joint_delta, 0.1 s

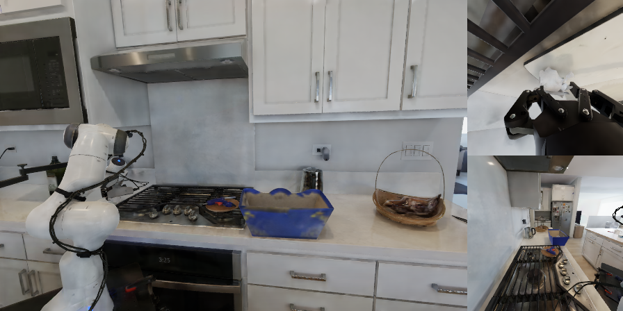R joints 57 33 24 -108 41 175 -64, 160 748 46, -9 64 -76, -99 -12 2, 64. Camera 51 -812 519, 54 82 -17, 83 -55 -3

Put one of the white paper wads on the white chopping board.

R499501506492505523497462
